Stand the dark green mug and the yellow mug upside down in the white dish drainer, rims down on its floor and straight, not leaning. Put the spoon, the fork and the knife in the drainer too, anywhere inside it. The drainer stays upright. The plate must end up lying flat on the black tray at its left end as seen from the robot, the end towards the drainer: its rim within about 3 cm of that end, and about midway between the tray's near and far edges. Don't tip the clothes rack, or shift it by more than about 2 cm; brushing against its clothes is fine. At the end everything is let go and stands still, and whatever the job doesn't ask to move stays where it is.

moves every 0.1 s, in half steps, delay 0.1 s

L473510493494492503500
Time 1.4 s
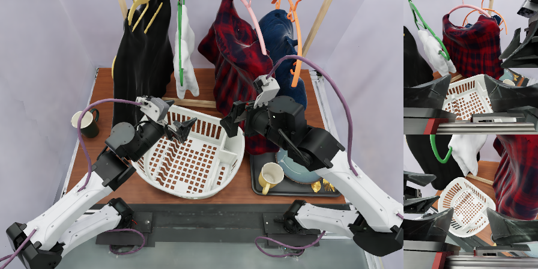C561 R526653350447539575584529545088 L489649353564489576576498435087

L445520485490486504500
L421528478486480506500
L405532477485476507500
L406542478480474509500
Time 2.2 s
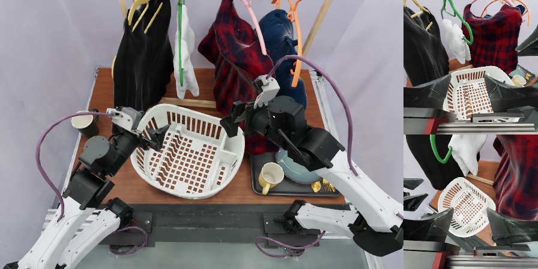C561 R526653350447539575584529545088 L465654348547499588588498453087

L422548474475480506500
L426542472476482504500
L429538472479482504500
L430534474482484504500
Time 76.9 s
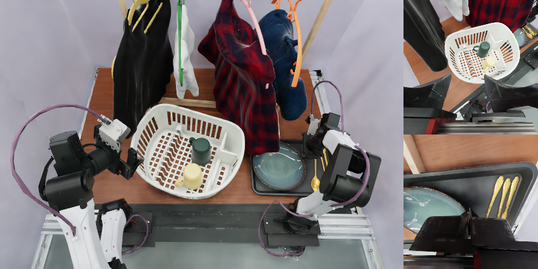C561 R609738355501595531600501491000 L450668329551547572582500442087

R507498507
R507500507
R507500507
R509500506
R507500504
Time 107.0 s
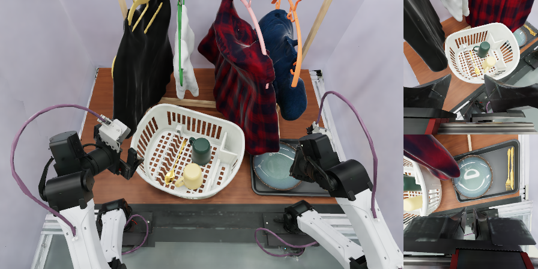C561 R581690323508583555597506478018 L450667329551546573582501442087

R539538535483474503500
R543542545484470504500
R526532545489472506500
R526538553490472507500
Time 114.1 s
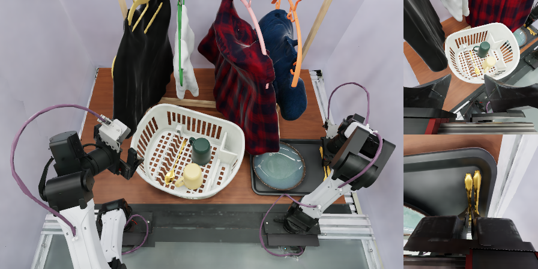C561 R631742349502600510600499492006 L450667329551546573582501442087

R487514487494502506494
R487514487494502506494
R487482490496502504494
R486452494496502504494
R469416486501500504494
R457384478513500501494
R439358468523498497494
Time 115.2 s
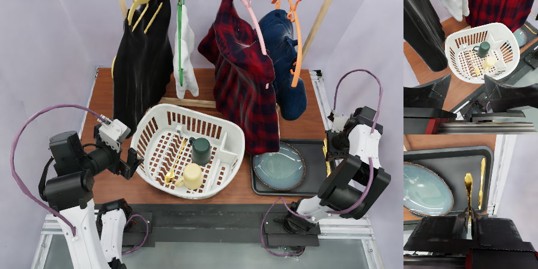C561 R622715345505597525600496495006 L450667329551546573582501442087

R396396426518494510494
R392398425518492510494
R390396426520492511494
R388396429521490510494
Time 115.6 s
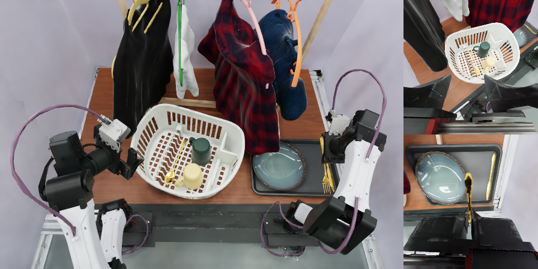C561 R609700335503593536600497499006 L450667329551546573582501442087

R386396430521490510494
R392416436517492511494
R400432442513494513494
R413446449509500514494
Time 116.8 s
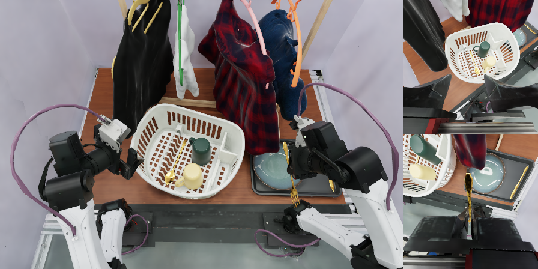C561 R567676319483586548597507523006 L450667329551546573582501442087

R438480526511530508494
R432478532513528510494
R452476529514524511494
R445476533516522513494
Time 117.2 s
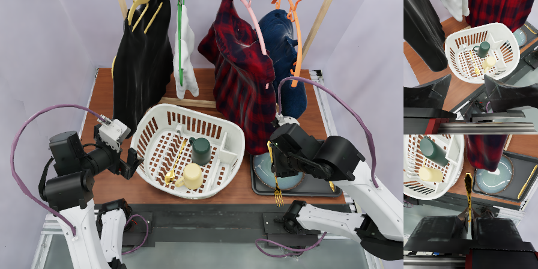C561 R556677320485588546598507519006 L450667329551546573582501442087

R438476537516520515494
R423476539517516517494
R440476536516514515494
R437478539516516515494
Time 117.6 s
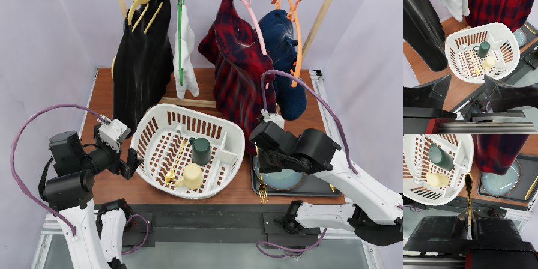C561 R545678323486588546599508515006 L450667329551546573582501442087

R434478542514516517494
R420476545514516520494
R437478539514512517494
R437482539514514517494
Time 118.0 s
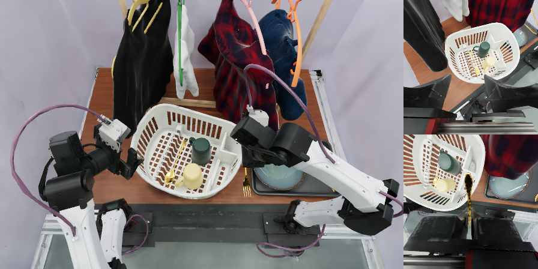C561 R536679326486588546599510511006 L450667329551546573582501442087

R433480540513516518494
R418482546514516520494
R434482542514514517494
R435486543511516517494
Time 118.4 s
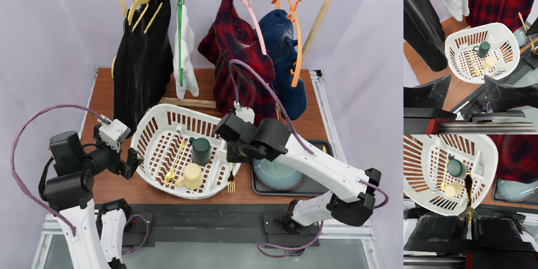C561 R526681331485587546599513507006 L450667329551546573582501442087

R435484546512518520494
R423484553512522520494
R438486543511518517494
R440490544510520518494
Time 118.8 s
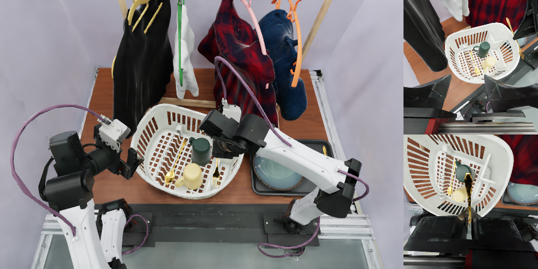C561 R514685336485587546599516501006 L450667329551546573582501442087

R438490546510522518494
R426490553510524521494
R438488546510520518494
R442498542510520515494
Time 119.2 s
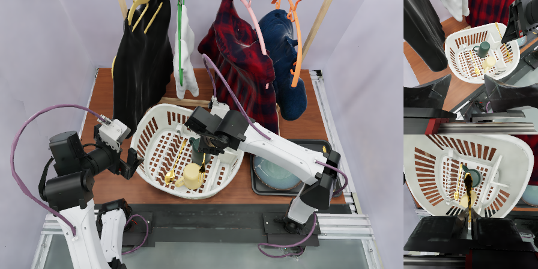C561 R504689341485588546598520494006 L450667329551546573582501442087

R444502540511522514494
R431506547513524515494
R444500540513520513494
R447508535513520510494
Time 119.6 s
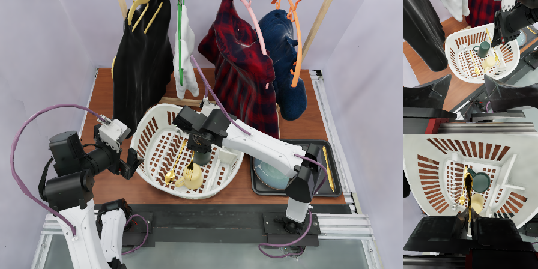C561 R496695346487588546597522486006 L450667329551546573582501442087

R448510530514522511494
R440516536517524511494
R451510530516520510494
R455518532511520506494
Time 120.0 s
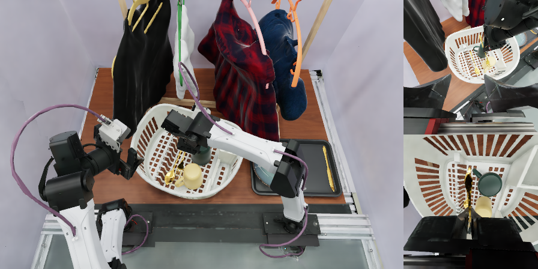C561 R488703348490588546595522479006 L450667329551546573582501442087

R458520532510520504494
R452528534509520503494
R466546529499514496494
R480558523489508492494
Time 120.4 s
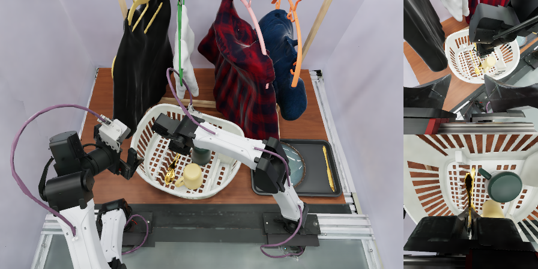C561 R482711351493589546594521473006 L450667329551546573582501442087

R493546516486504492494
R499540510484502490494
R504532510486502489494
R504526510489502489494
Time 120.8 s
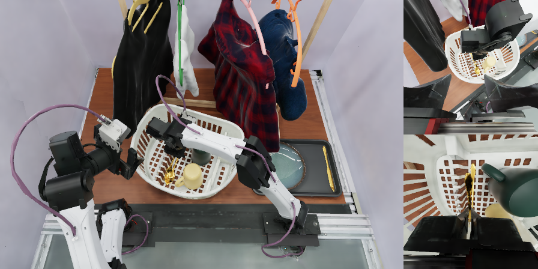C561 R478725353500593538595513470006 L450667329551546573582501442087

R509516506491500489494
R513512501494500489494
R513504501498500490494
R510498504500500492494
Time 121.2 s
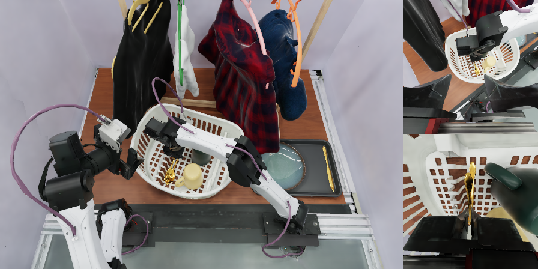C561 R477733353505595532595506469006 L450667329551546573582501442087

R510496507500500492494
R510496507501500493494
R511500506501500490494
R513502504501500490494
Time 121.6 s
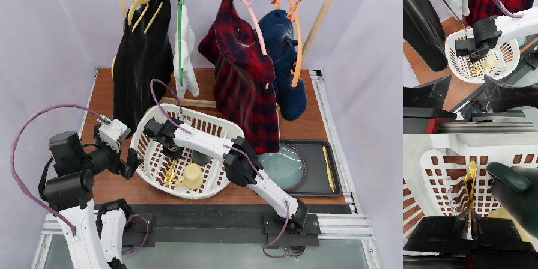C561 R477735353507595531595504469006 L450667329551546573582501442087

R513504507501500490494
R516504504501500490494
R514500506503500491494
R514496506503500491494
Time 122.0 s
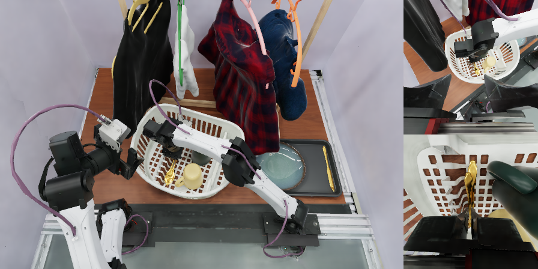C561 R477736353508595530595502469007 L450667329551546573582501442087

R514494506504500493494
R516492507504500493494
R514492506504500493494
R514492506504500493494
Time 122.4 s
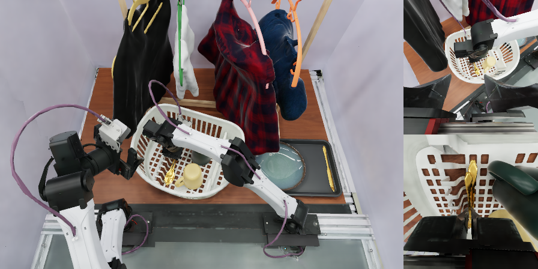C561 R477737353508595529595501469007 L450667329551546573582501442087

R514492506504500493494
R510492507504500496494
R506494508
R501494507
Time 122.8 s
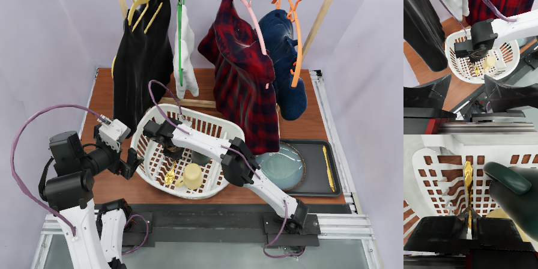C561 R478736353511595529595499469007 L450667329551546573582501442087

R500494506
R500494506
R499496504
R499496504
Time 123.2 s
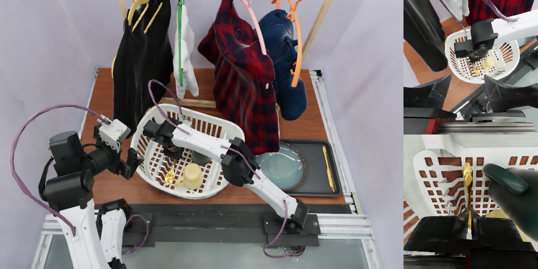C561 R478736353512595530595498469007 L450667329551546573582501442087

R500496503
R500496503
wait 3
R499498501501500501514
R499498501501500501513
R500498500500500500512
R499498496
R497500492
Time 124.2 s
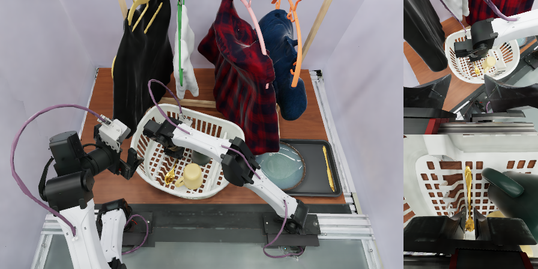C561 R479736355512594532595498469018 L450667329551546573582501442087

R496500493
R496500493
R496464493502500513500
R496428493506500523500
R498390490516500530500
R489352494529502539500
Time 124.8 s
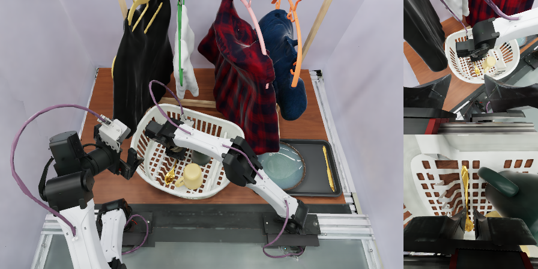C561 R481734353512594532595498469019 L450667329551546573582501442087

R496340490540502539500
R511350486544502532500
R531390474534500519500
R544422470524498510500
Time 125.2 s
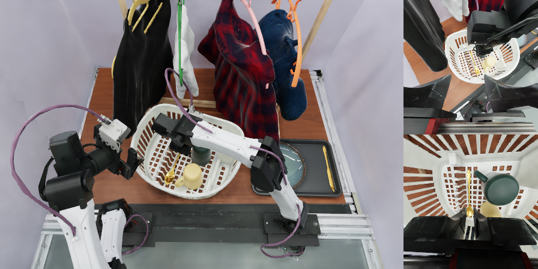C561 R485711351497589546594518471019 L450667329551546573582501442087

R556448474514498503500
R544470484511500500500
R545470480508496497500
R552468475507492496500
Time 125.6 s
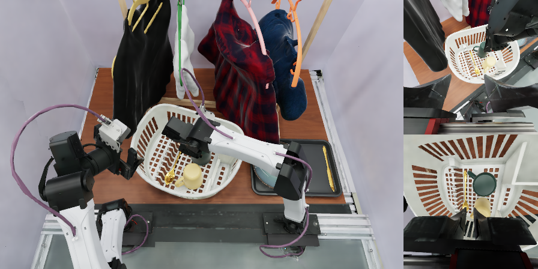C561 R493702347495586552594522473019 L450667329551546573582501442087

R566464467506490494500
R553468471507492496500
R559466471506490494500
R565476468506490491500
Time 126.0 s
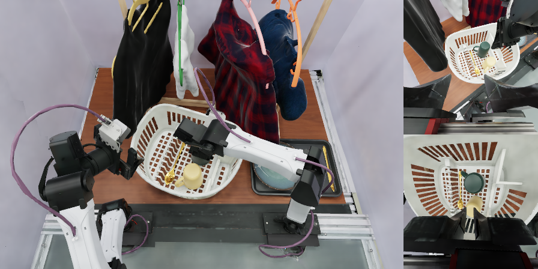C561 R501697343493584553594522476019 L450667329551546573582501442087

R579484462503488486500
R562486471503490489500
R563482472504490490505
R569486472503490489505
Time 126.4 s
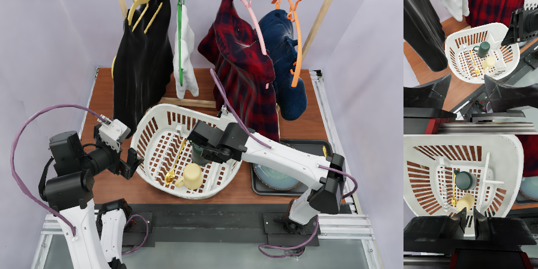C561 R511693339493584554596521480019 L450667329551546573582501442087

R584492465501488484500
R566492472501490487500
R569490475503492489500
R575496478503492486500
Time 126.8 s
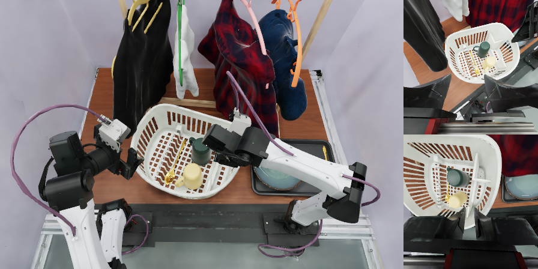C561 R521690334493584554597518485023 L450667329551546573582501442087

R589500475501492484500
R569498481501494484500
R573496485501496487500
R578500486500496486500
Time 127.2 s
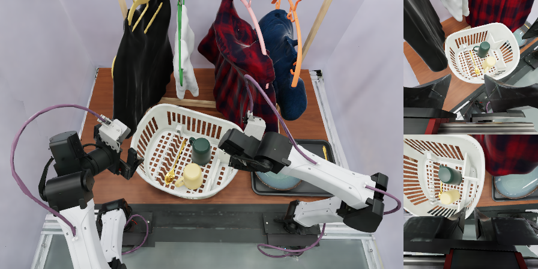C561 R532687330492583555598516489023 L450667329551546573582501442087

R592506483497496483500
R572504487497496486500
R571502485497496486505
R573508485494496486505
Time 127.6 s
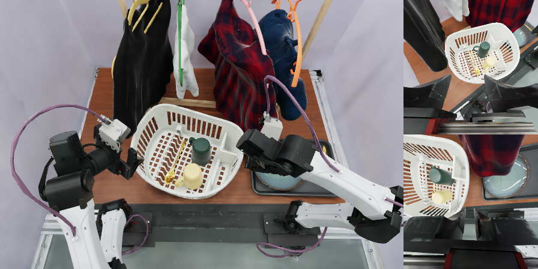C561 R544685328495583556599513489023 L450667329551546573582501442087

R588512485493498485500
R569510487493496487500
R566510484491494489500
R565516485489492489500
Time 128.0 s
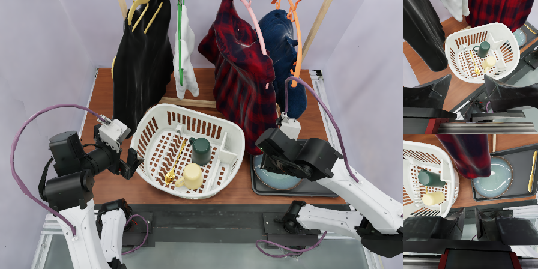C561 R557684327499582557599510487027 L450667329551546573582501442087

R580520486487494487500
R559518488487494490500
R555520487486490492500
R555524490483488492500
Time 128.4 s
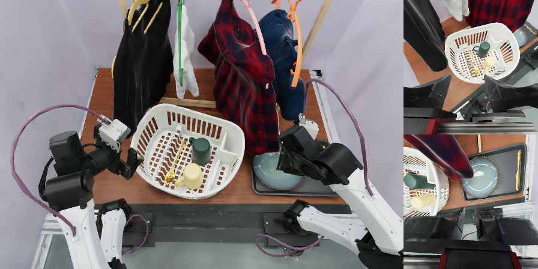C561 R570684326504583556598506483027 L450667329551546573582501442087

R568534494482488490500
R548526497484486493500
R538532501487480496500
R535538512486478497500
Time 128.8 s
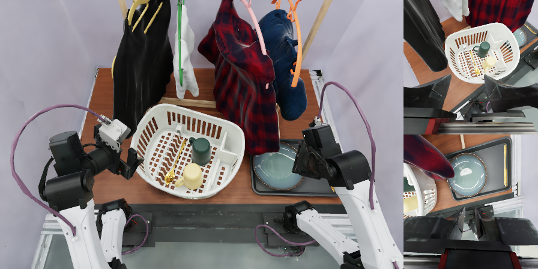C561 R582687324511586550598500479027 L450667329551546573582501442087

R551552516483482497500
R537536519490484499500
R531540528492478500500
R533546538492476500500
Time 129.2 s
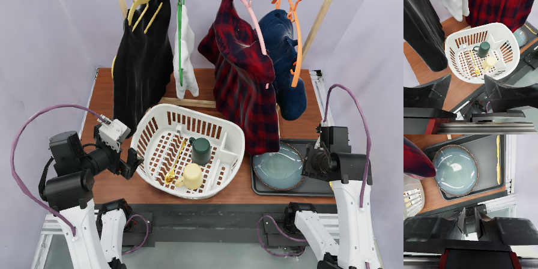C561 R592693322515589542597494478027 L450667329551546573582501442087

R549558542487482499500
R539546538490486502500
R536546549494482503500
R540546556499482504500
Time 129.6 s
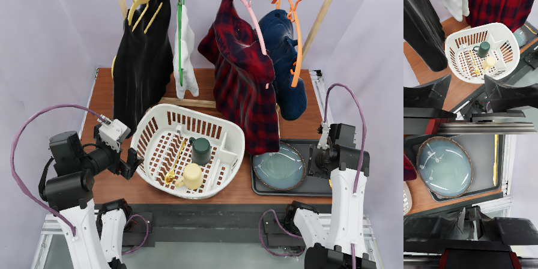C561 R599700324516593534598490482027 L450667329551546573582501442087

R550556560497484506500
R539548552497488506500
R539548558500486506500
R542548560500486506500
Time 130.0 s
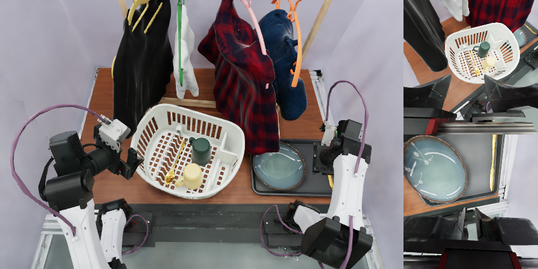C561 R607708329514595528598490485027 L450667329551546573582501442087

R552554565501488507500
R540546553501490507500
R540546556503490506500
R543544559504490504500
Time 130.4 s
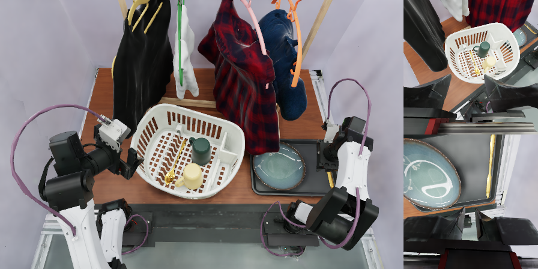C561 R614715334511597524599491488027 L450667329551546573582501442087

R553556563500492506500
R543544556500492506500
R547536563504492504500
R554530570509492503500
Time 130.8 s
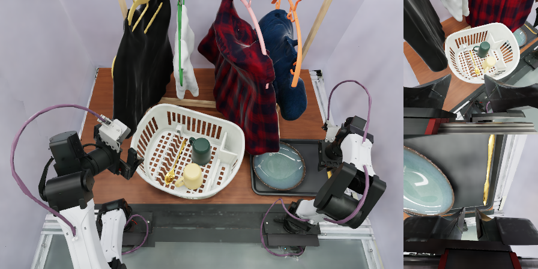C561 R620724338508598517599494491027 L450667329551546573582501442087

R560538573506494503500
R549536562506494503500
R539532555506494503500
R534522551506494503500
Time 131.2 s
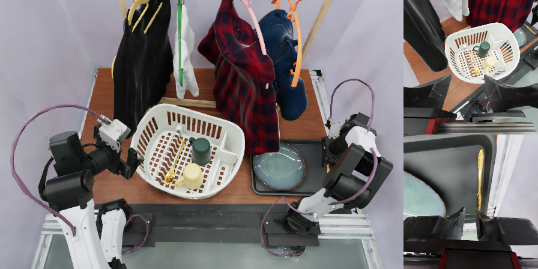C561 R628730344507599515600494492027 L450667329551546573582501442087

R537520551506494503500
R532522545506496503500
R523522537504496504500
R519518532506496503500
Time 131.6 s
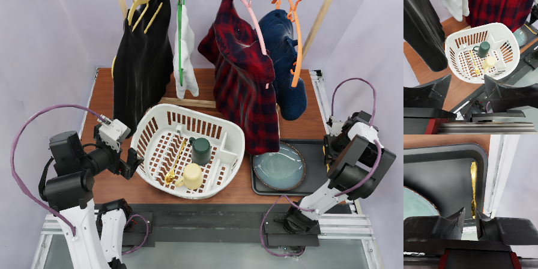C561 R632733348507599514600494494027 L450667329551546573582501442087

R519514532506498503500
R519514532506498503500
R517514531504498504500
R517514531504498504500
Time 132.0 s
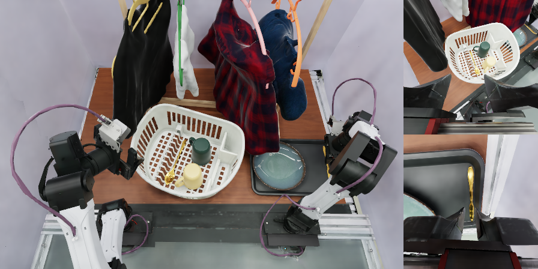C561 R634735350506599513600494495027 L450667329551546573582501442087

R513512527504498504500
R509508523506498503500
R504506521506498503500
R503504520506498503500
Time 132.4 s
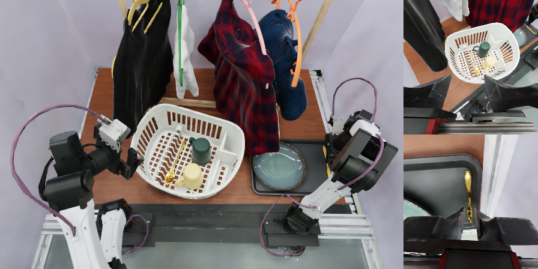C561 R636736351506599512600495495027 L450667329551546573582501442087

R503504520506500503500
R503504520506500503500
R503504517506500503500
R500504514506500503500
R497502509
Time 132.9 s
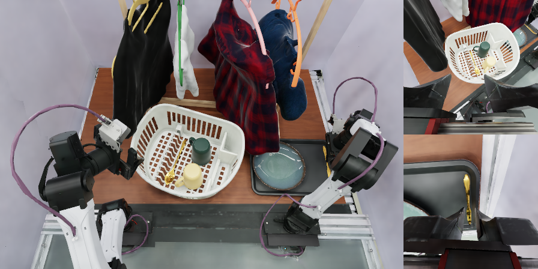C561 R637737352506599514600495495027 L450667329551546573582501442087

R499500504
hold
hold
hold
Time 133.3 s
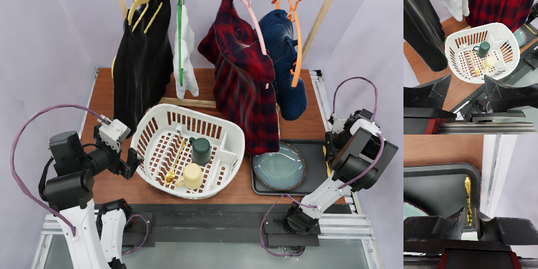C561 R636737353505599515600496495027 L450667329551546573582501442087

hold
R497512494496500504500
R496522493493500504500
R493522493493500504500
R491522492492500506500
R493518493493500504500
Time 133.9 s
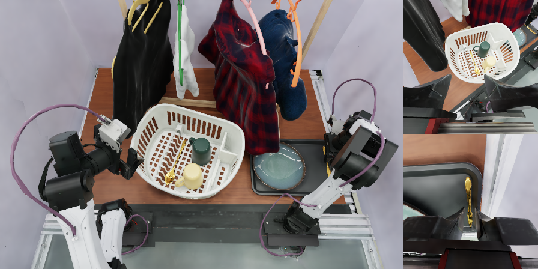C561 R636739353503599513600498495027 L450667329551546573582501442087

R493520493493500504500
R496518493493500504500
R497518492493500501500
R498516490493500501500
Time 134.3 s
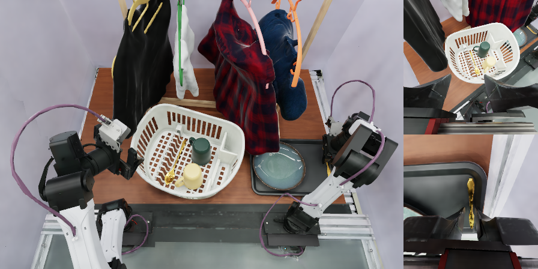C561 R635742352499599511600501495027 L450667329551546573582501442087

R500516492492500500500
R500516492492500500500
R500516492493500499500
R500516492
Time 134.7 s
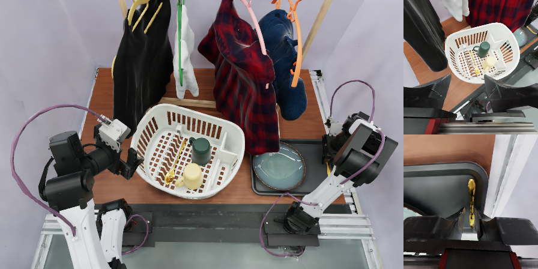C561 R634742352498599510600502495027 L450667329551546573582501442087

R500516492
R500516492
R500516492
R500516492
R500516492
R500514492
R500516492
R500514492
R500514492
R500514492
R501514490496500499473
R501516490496500499473
R496514490496500501483
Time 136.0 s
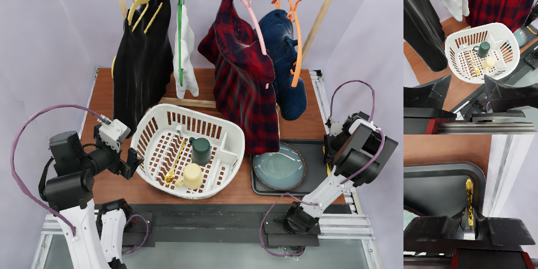C561 R636742352500600510600500495016 L450667329551546573582501442087

R490514490494500503487
R490514490494500503487
R490514490494500503487
R491514489496500504490
R491514489496500504490
R491514489496500504490
R490514490494500503490
R490514490494500503490
R490514490494500503490
R491514489496500504490
R491514489496500504490
R491514489496500504490
R490514490494500503490
R490514490494500503490
R490514490494500503490
R491514489496500504490
R490482493
R490450496
R469414489503504503490
R450382479510508501490
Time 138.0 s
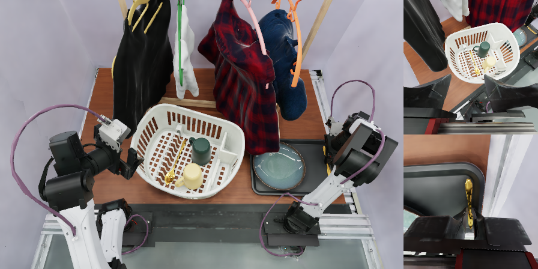C561 R636741352500600509600501495014 L450667329551546573582501442087

R426358464517512500490
R432382470516510501490
R416390457516512504490
R408404449514514508490
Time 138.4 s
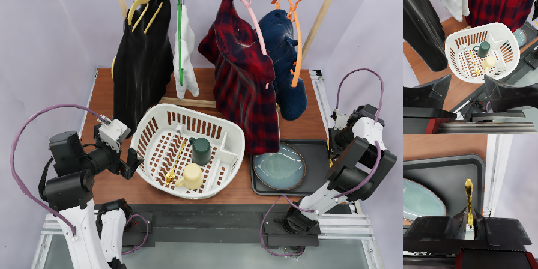C561 R631723351505598519600497492014 L450667329551546573582501442087

R393396437514516508490
R386374439521516507490
R386368439523518505490
R386376436521518510490
